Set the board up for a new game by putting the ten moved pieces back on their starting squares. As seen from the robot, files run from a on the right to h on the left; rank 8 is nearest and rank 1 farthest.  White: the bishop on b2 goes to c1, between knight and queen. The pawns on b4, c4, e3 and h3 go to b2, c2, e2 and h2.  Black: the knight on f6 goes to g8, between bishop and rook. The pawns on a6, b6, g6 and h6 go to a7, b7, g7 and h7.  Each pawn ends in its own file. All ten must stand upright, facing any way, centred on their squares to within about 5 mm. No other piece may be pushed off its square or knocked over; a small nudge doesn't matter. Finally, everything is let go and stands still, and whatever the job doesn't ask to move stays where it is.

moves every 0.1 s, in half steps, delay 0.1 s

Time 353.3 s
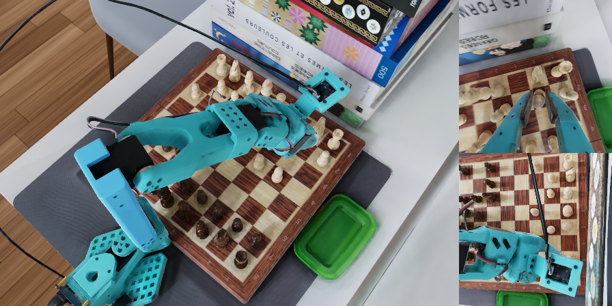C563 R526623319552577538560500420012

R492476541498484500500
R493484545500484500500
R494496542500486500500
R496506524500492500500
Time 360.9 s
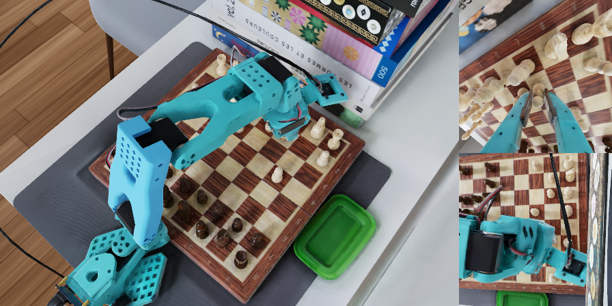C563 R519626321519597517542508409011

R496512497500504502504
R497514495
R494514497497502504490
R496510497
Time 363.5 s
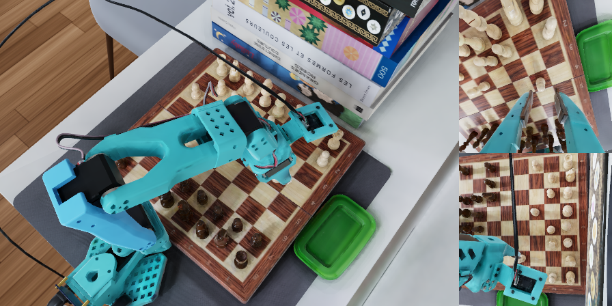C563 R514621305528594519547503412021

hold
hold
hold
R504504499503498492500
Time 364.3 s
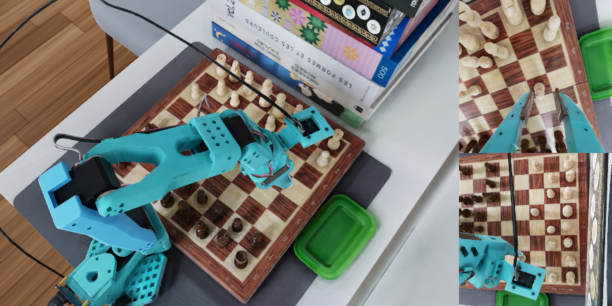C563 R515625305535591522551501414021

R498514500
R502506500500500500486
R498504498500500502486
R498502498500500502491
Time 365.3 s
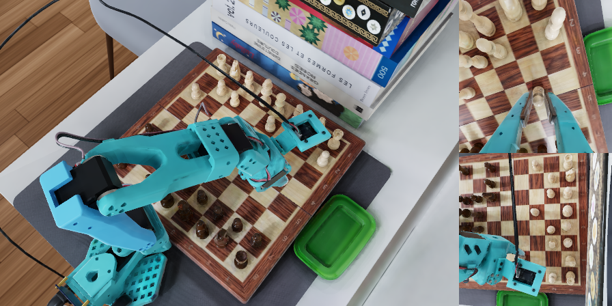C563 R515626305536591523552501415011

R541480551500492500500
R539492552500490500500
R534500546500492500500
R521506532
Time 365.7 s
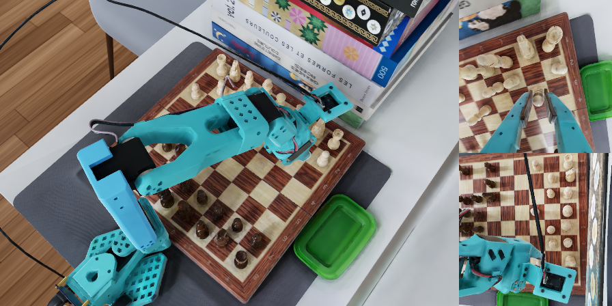C563 R523623313535590524557500418011

R509508518502498498500
R503506509
R501500508
R499500506
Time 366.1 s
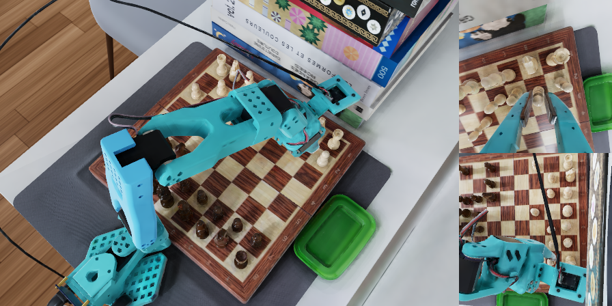C563 R526624316535590525558500418011

R497500506
R497500506
R499498506
hold
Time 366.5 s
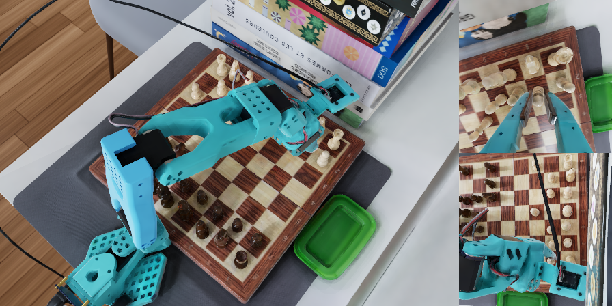C563 R525625316535590525558500419011

hold
R496508501500500502500
R494516499497500504500
R496516499
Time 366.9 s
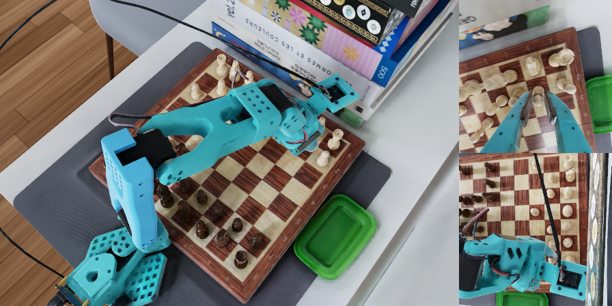C563 R525625317535590526558500418011

R498512500
R498506498
hold
R498504500500500502514
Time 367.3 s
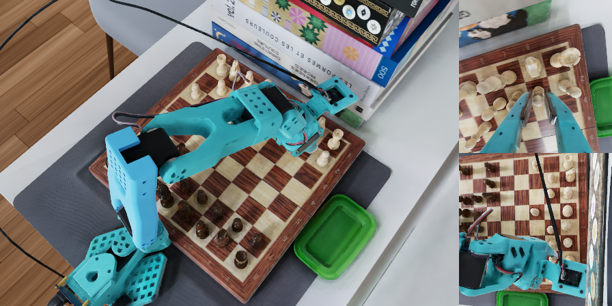C563 R525626317535590525558501419011

R498502500500500502506
hold
hold
hold
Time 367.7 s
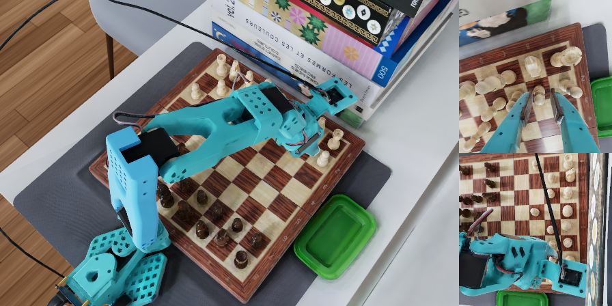C563 R525626317534590525558501419017

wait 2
R500480502500500498500
R503458505503498494500
R472456512498488500500
R444454520495478503500
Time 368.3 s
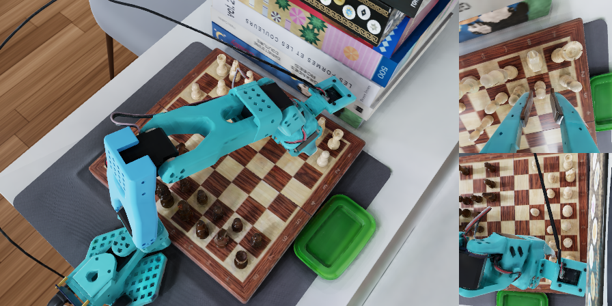C563 R523624317532592524559500420017

R425472525493468505505
R417486528493462503505
R425496525495464503500
R438502521496470501500
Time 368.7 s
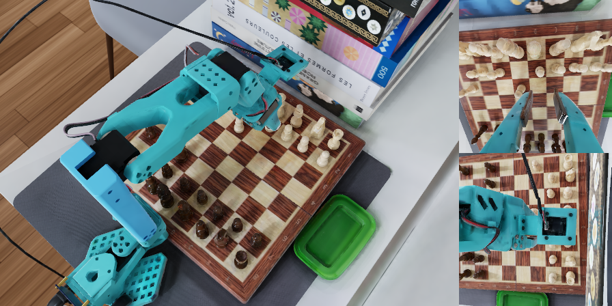C563 R509619323523593527576500435021

R466512511496482501500
R491516507498492500500
R500512502
hold
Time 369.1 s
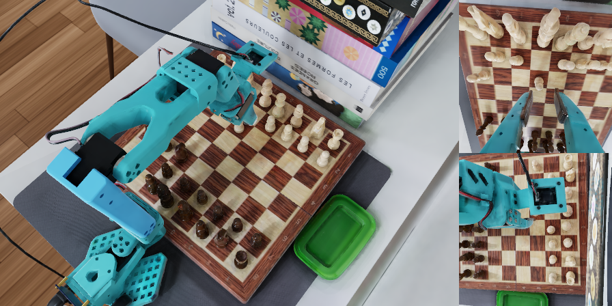C563 R502621325520594528582500443021

hold
hold
hold
hold
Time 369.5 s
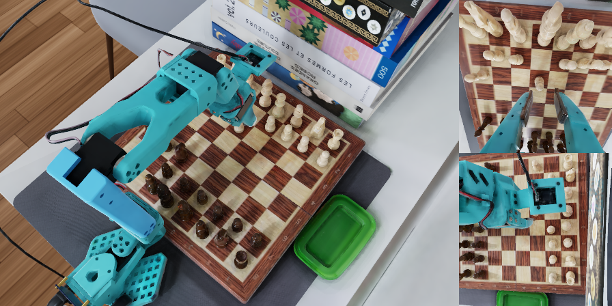C563 R502621325519594527582500443021

hold
hold
R502508500500502500500
R506518499
R504526499
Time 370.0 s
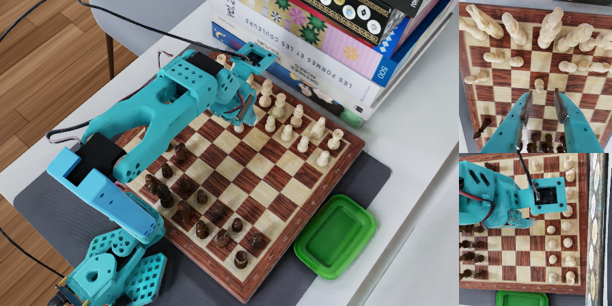C563 R502622325520594529583499444021

R502530498
R500524498
R500514498
R502506498500502500486
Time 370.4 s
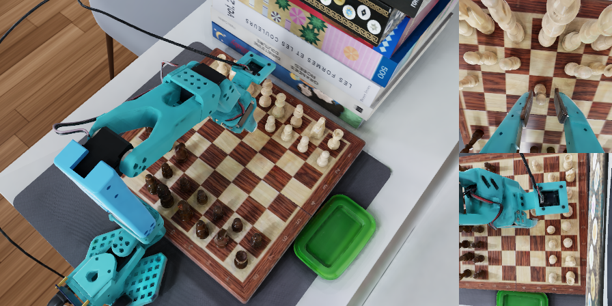C563 R503626326520594528583499444021

R502504498500502500486
R501504496500502502492
R501502496
hold
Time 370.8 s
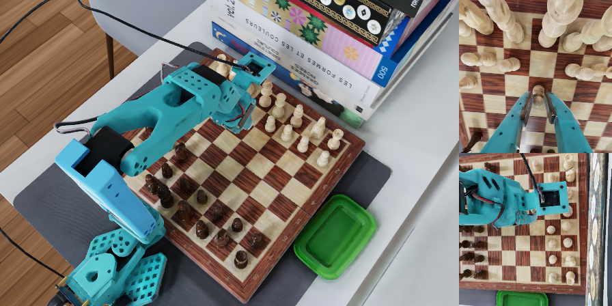C563 R503627326520594529583499444011

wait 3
R504488503500500500500
R511472510
R523476524502502498500
R534482540504504499500
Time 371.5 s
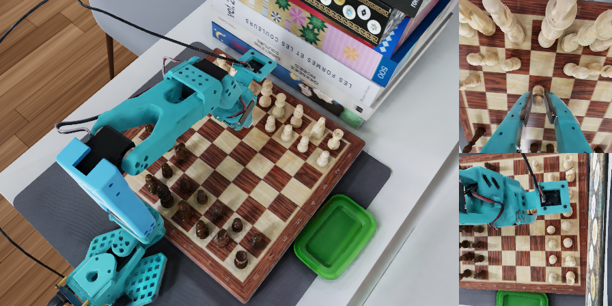C563 R504625327519594528583499444011

R526498528
R516506517502502498500
R507504507
R505498505
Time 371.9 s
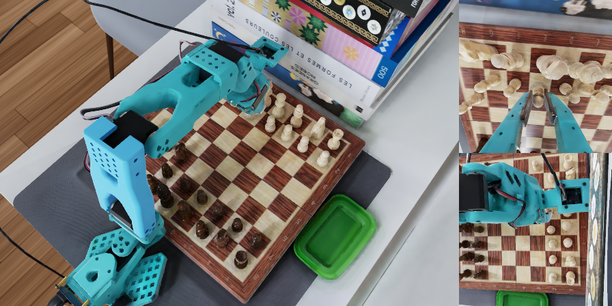C563 R507625331519595526583499444011

R506494503
R504494503
R505494505
R506494503
R504496503
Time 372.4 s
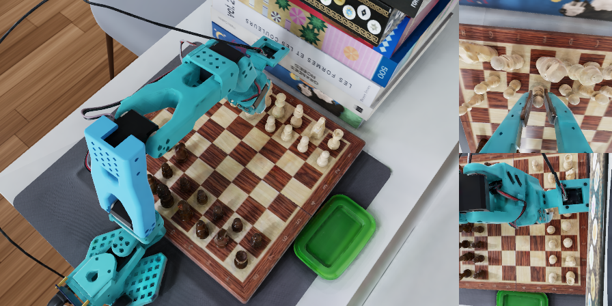C563 R507625331519594527583499444011

hold
hold
R498508498
R497516495498502502500
R499514496
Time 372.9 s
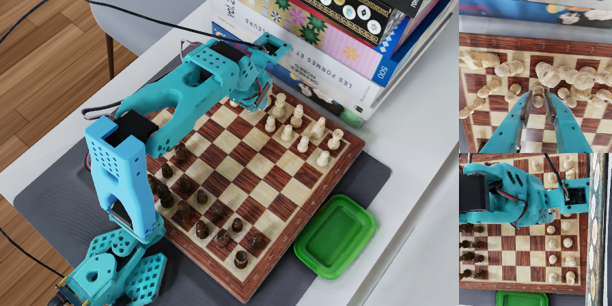C563 R508625332521593529582499443011

R498512498
R498508498
R498504498
R497506495498500502506
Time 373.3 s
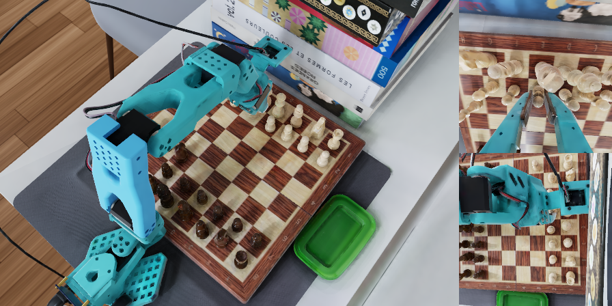C563 R508626332521593529582499442011

R496506497498500500506
R496506497
hold
hold
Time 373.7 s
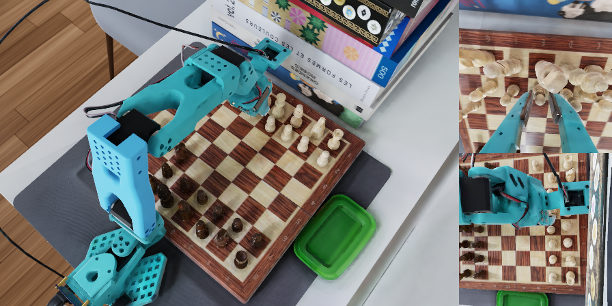C563 R508627332520594528582500442015

hold
R499482504502498498500
R500464510505496495500
R489448508501488496500
R482432511501480494500
R452450523497462491507
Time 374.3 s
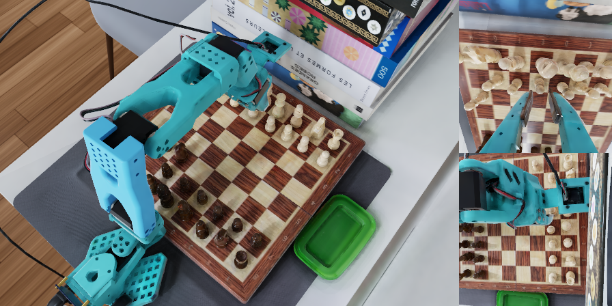C563 R507621332519594527583499444015

R427474529495448493507
R419492530495444493500
R426498531499446492500
R442514523499456494500
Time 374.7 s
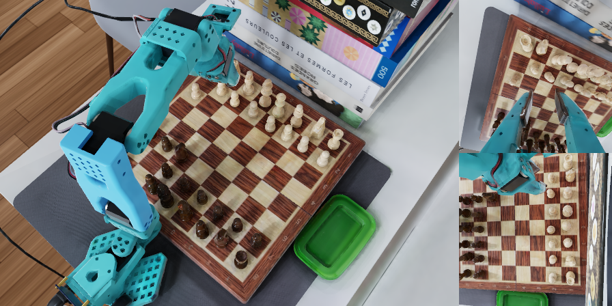C563 R494616338514594531597494475022

R457526518497468495500
R476524509496482497500
R491516505500492498500
R496512499
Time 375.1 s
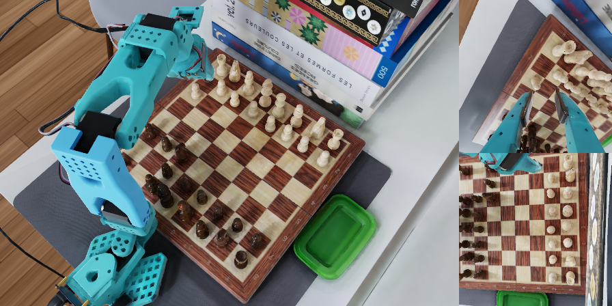C563 R487620341511594534599491492022

R496504499
hold
hold
hold
hold
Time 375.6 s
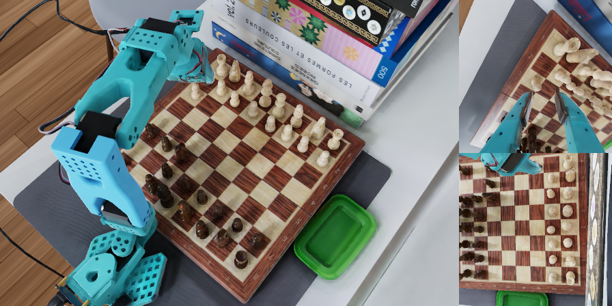C563 R487621341511594533599491493022

R498510502
R498518502498496500500
R498528500
R500530502
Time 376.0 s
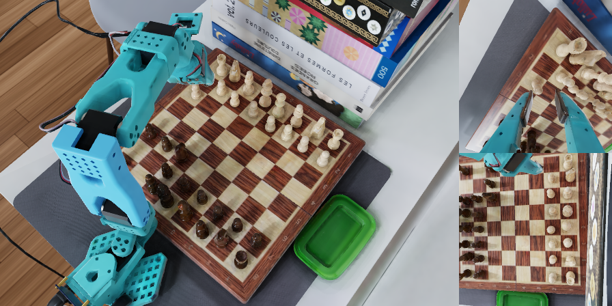C563 R487623341511594533599491494022

R498524500
R498516500
R498508500500498500485
R498506498500498500485
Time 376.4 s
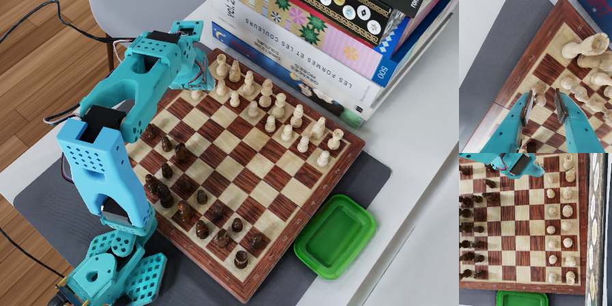C563 R487627342510594533599491495019

R500502500500500500491
hold
hold
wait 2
R504486503500500500490
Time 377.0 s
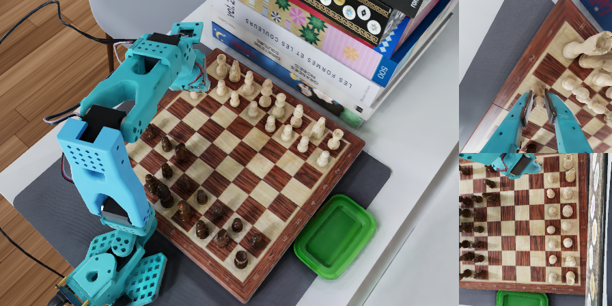C563 R487627342510594533599491495011

R509472507502502498490
R519476523502506500504
R531484535502510500500
R524500526502510500490
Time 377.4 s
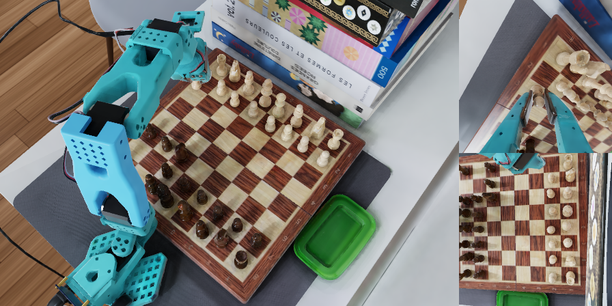C563 R488624345511594533599491495011

R514508512502506500490
R507506505502504500504
R508498503
R508496503504504499490
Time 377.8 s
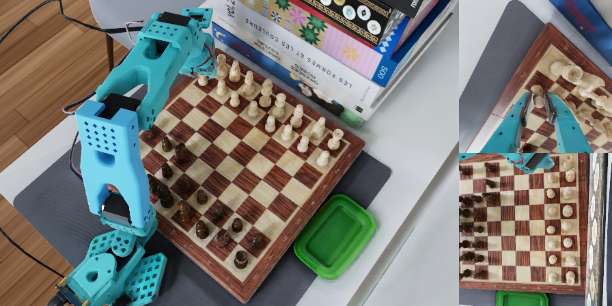C563 R490625347511594531599491493011

R506496503
R506498501502504500504
R506498501
R504498501502502500490
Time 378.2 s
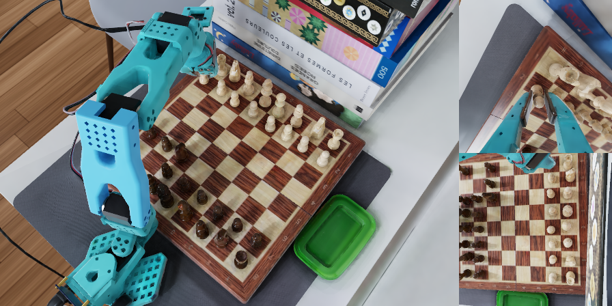C563 R490625347511594532599491493011

hold
R502498500500500500504
hold
R500500500500500500490
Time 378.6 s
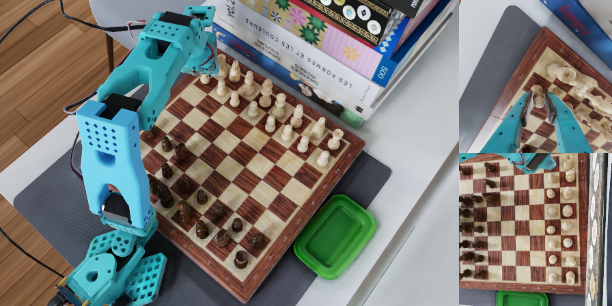C563 R491625347512594533599491492011

hold
R500500500500500500504
R499510496498500502500
R499518494496500501490
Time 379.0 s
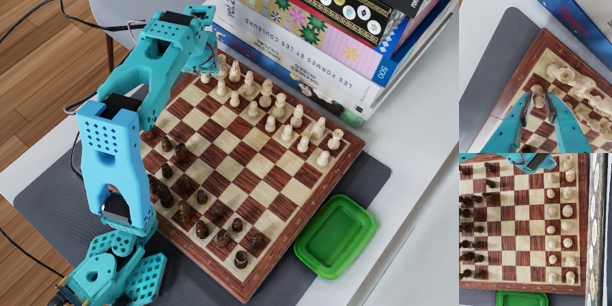C563 R491625347512594533599490492011

R498514498
R500510498498500502504
R500504500
R500504500500500500490
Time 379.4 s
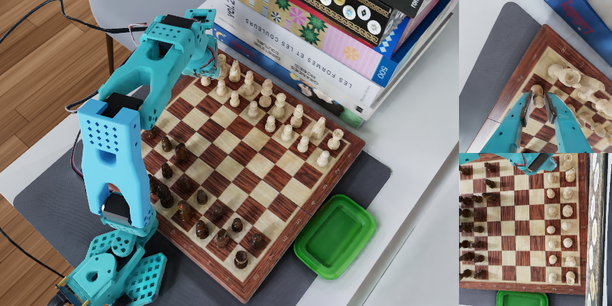C563 R491627347511594532599491492011

R500502500502500500514
R500502500500500500506
hold
hold
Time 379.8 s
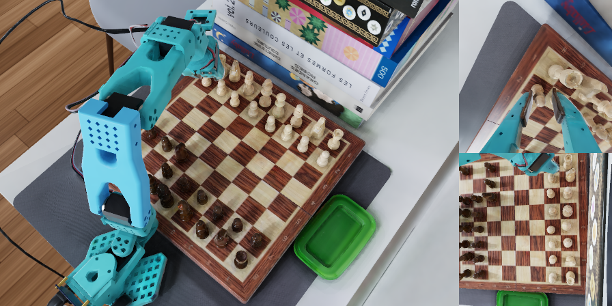C563 R491627347511594533599491492018

hold
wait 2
R496484501500506502500
R493468505499512506500
R490456474496528512500
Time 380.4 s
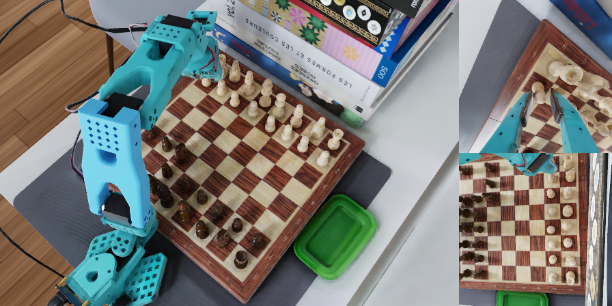C563 R491626347511594531599492488017

R485454439491542517500
R478462418493546517506
R476478407494548515506
R475490401492550515500
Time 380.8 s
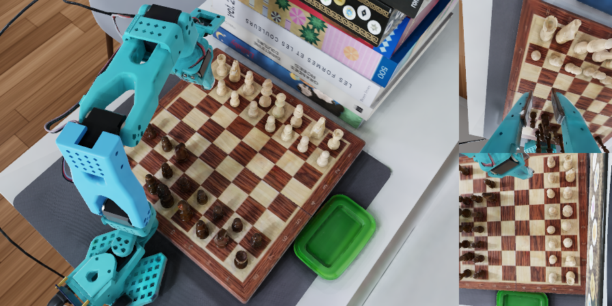C563 R487618334509597523591502459020

R474494405492550515500
R476500417490552513500
R480502432490552513500
R488510462493540509500
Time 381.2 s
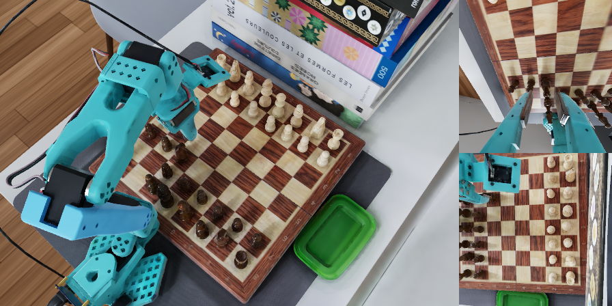C563 R482617316505599512568505427022

R496516487495528505500
R499510496497514504500
hold
hold
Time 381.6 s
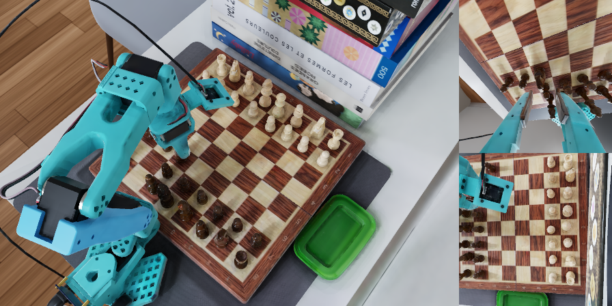C563 R481619312504600508554505416022

hold
R498508498496488501500
R494516497492474501500
R496526499488468502500
R500530502485470504500
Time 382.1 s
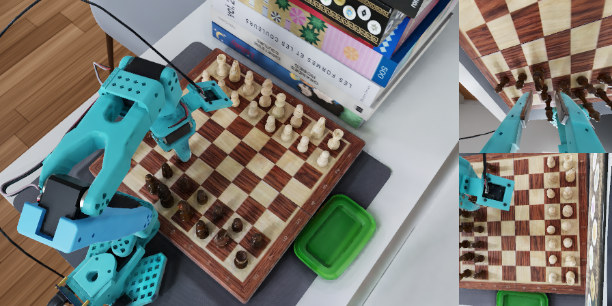C563 R481621312503600505561503421022

R498524502490480502500
R498514502498492502500
R498506502500494500485
R498504502498494500485
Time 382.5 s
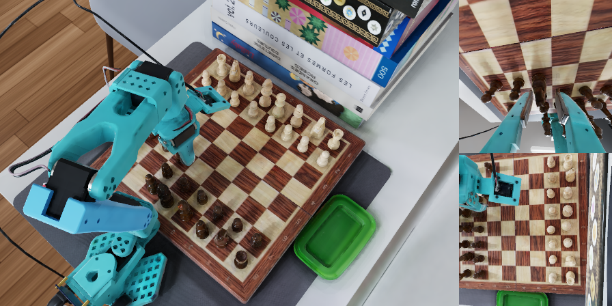C563 R481625312501600501568500427019

R498502502500496500491
hold
hold
hold
R499488504502496498490
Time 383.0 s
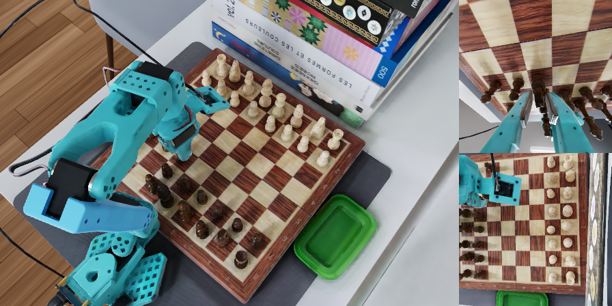C563 R481625312501600501568500427012

R501474506504498499490
R500454502504492499490
R496440497502484498490
R472458486502454498490
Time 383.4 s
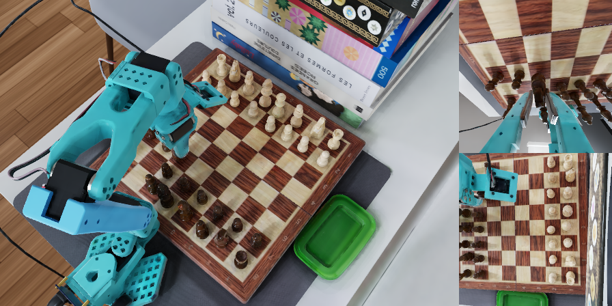C563 R481620311500600498572499431012

R447482474500428498490
R438500468498418498490
R441510473500414498490
R466522487502444498490
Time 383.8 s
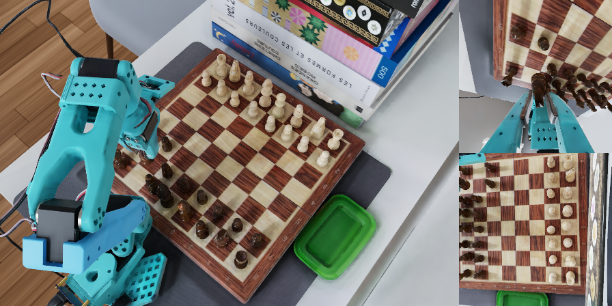C563 R470617308502600500597498477012

R488534500504474501490
R497528504502492500490
R500518500
R500508502
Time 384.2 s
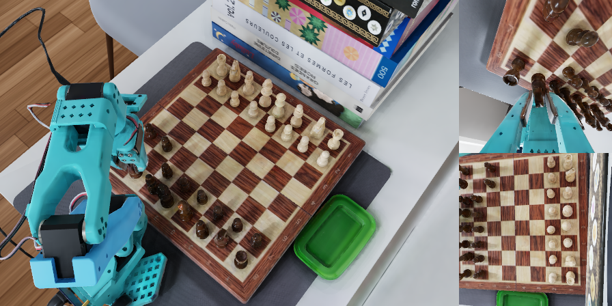C563 R467623306502600500600498495012

hold
hold
hold
R502502498
R503506494502502500490
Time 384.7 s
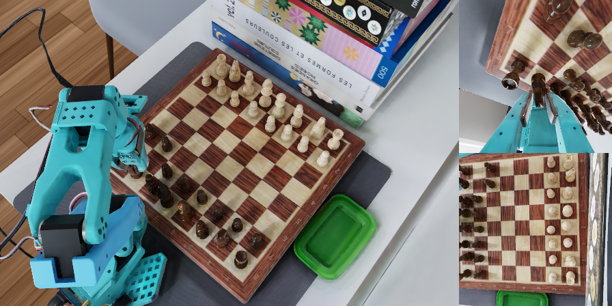C563 R467624306502600500600498495012

R503508494500504500490
R502506498500502500490
hold
R500502500
